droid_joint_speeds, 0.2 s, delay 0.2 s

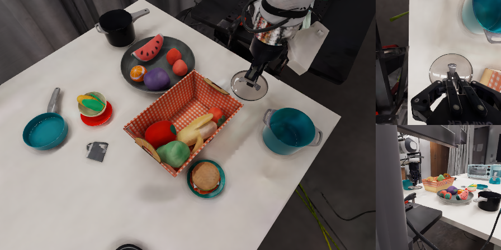R joints -1 12 8 -155 -6 166 102, 391 57 78, -2 0 -100, 100 1 -2, 12. Camera 811 119 550, -37 -26 -89, -56 83 0

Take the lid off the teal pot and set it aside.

[0.11, 0.15, -0.10, 0.04, 0.02, 0.12, 0.00, 1.00]
